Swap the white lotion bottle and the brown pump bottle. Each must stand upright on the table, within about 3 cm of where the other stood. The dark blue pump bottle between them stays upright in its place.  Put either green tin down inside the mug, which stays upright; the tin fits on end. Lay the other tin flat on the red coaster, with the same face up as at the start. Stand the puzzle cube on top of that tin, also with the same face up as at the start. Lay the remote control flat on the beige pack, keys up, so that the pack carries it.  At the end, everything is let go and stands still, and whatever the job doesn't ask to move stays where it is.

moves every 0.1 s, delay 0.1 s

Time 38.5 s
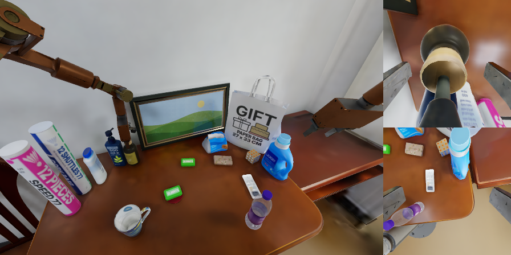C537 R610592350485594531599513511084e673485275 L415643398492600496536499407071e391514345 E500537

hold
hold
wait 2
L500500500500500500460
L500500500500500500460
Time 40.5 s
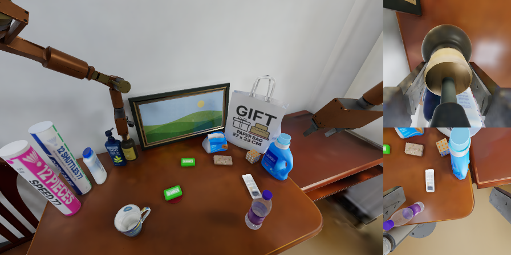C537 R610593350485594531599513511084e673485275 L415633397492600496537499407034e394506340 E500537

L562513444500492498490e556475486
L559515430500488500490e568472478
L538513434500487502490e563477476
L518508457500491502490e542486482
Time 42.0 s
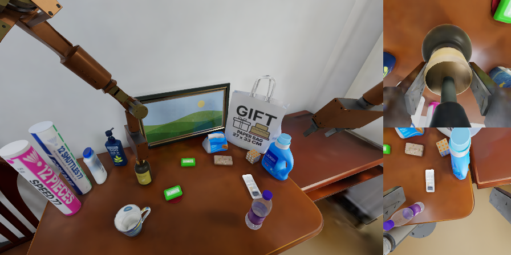C537 R610593350485594531599513511084e673485275 L439641365493600494555499416034e420497332 E500537

hold
L500502500
L500503500
L500503500
L500502500
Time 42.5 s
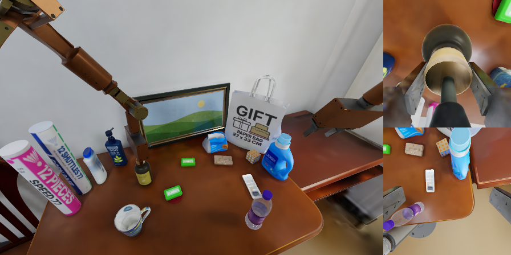C537 R610593350485594531599513511084e673485275 L439642365493600494555499416034e420497332 E500537

L500502500
L500503500
L500503500
hold
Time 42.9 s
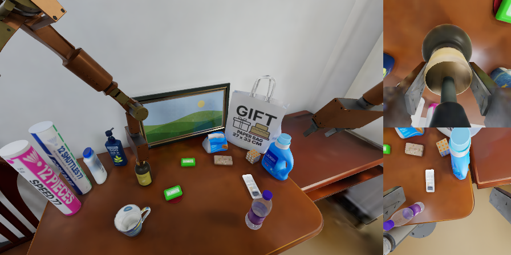C537 R610593350485594531599513511084e673485275 L439643365493600494555499416034e421498332 E500537

hold
hold
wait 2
L500500500500500500523
L500500500500500500523
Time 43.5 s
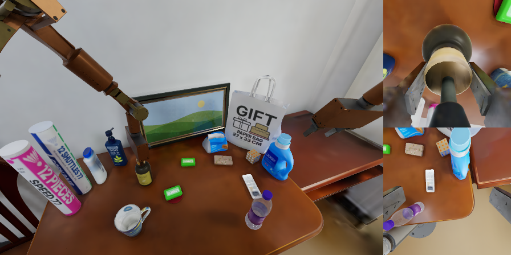C537 R610593350485594531599513511084e673485275 L439643366493600494555499416041e421498332 E500537

L500500500500500500509
hold
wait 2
L500483500
L500466500
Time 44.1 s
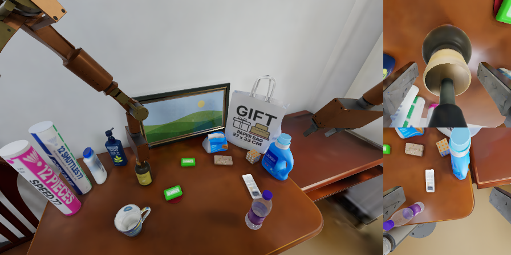C537 R610593350485594531599513511084e673485275 L439642366493600494555499416057e420497332 E500537

L500459501
L500460501
L491464501
L483468502
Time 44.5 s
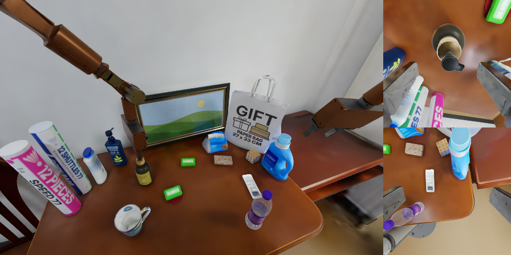C537 R610593350485594531599513511084e673485275 L438625366493600495554499416057e415487326 E500537

L490483502
L497495501
hold
hold
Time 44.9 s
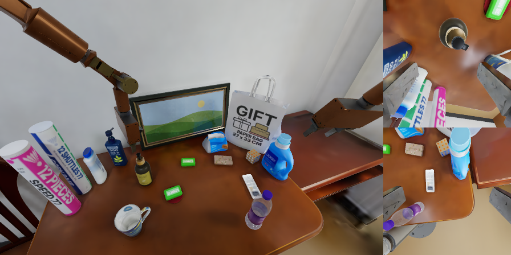C537 R610593350485594531599513511084e673485275 L434620367493600495555500417057e409482324 E500537

L488499504501502501500e492500501
L457499514501508501500e466500505
L421502521501515502500e434504509
L397509517499518503500e414510508
L393516506498518502500e411516502
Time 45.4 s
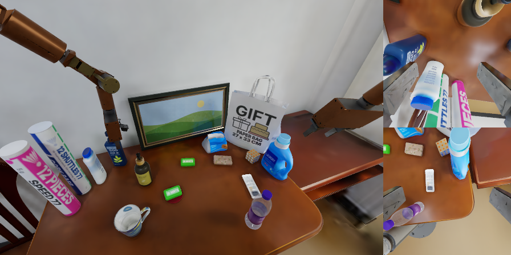C537 R610593350485594531599513511084e673485275 L406621375489599498536502407057e389484326 E500537

L408519496497516502500e423517497
L443515492498510501500e450514496
L479506496e480506497
L496501499
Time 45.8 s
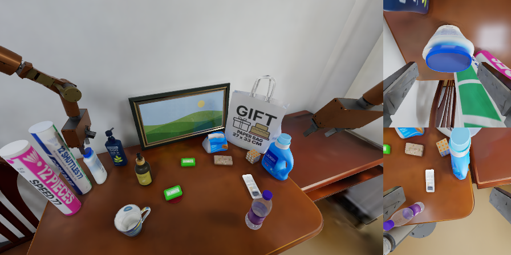C537 R609593350484594531599513511084e673485275 L379627373486599497522500402057e366489327 E500537

hold
hold
hold
L500500500500500500528
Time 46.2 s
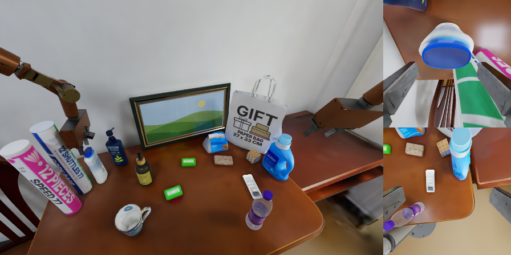C537 R610593350485594531599513511084e673485275 L379627373486599497521500402057e365490327 E500537

L500500500500500500528
L500500500500500500509
hold
hold
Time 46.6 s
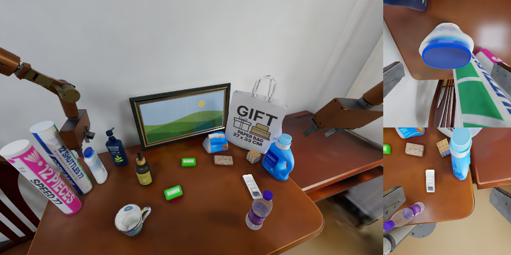C537 R610593350485594531599513511084e673485275 L379627373486599497521500402085e365490327 E500537

hold
L501504501500501500500
L502508502500503500500
L502510501
L500511500
L500510500
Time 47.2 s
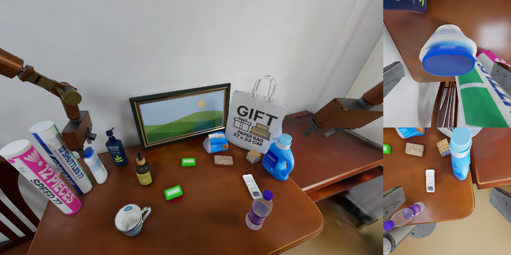C537 R610593350485594531599513511084e673485275 L379630373487599497518500402085e366492328 E500537

L500509500
L500508500
L500507499
L500506499
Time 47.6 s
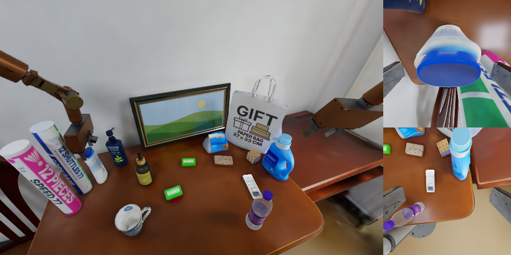C537 R610593350485594531599513511084e673485275 L379633373487599497518500402085e367493330 E500537

L500505500
L500505500
L500505500
L500505500
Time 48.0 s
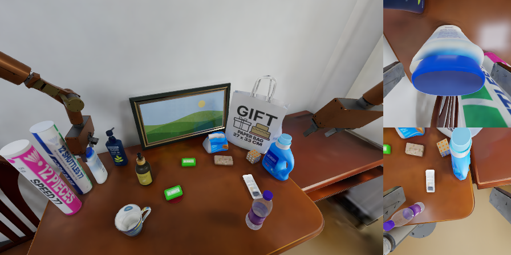C537 R610593350485594531599513511084e673485275 L379636373486599497518500402085e367495331 E500537

L500504500
L500504500
L499504500
L500503500
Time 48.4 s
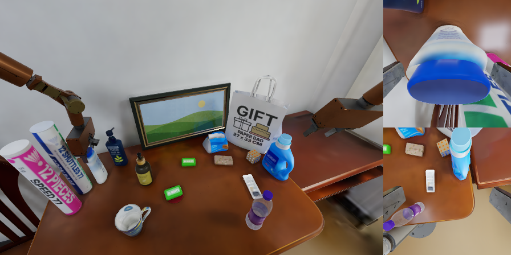C537 R610593350485594531599513511084e673485275 L379637373486599497518500402085e368496332 E500537

L500502500
L500502500
L500503500
L500503500
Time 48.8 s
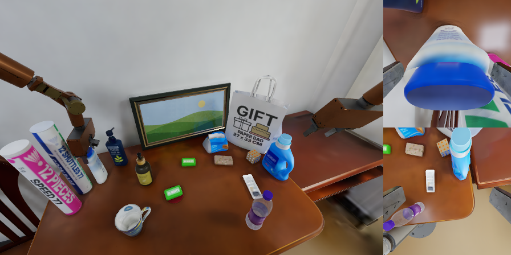C537 R610593350485594531599513511084e673485275 L379638373486599497518500402085e368496332 E500537

L500503500
L500502500
L500502500
L500502500
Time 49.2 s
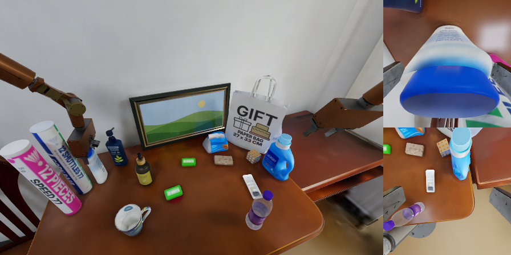C537 R610593350485594531599513511084e673485275 L379639373486599497518500402085e368497333 E500537

L500503500
L499503500e506501502
Le506500502
hold
